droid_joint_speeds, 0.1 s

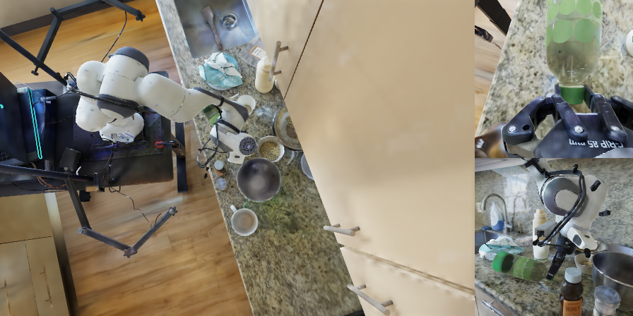R joints -18 27 -4 -116 19 124 27, 501 -152 43, -17 33 -93, 89 46 0, 41. Camera 505 -485 1372, 1 18 -98, 99 -12 -1

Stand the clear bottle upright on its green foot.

[0.16, -0.41, -0.08, -0.34, -0.16, 0.22, 0.17, 1.00]
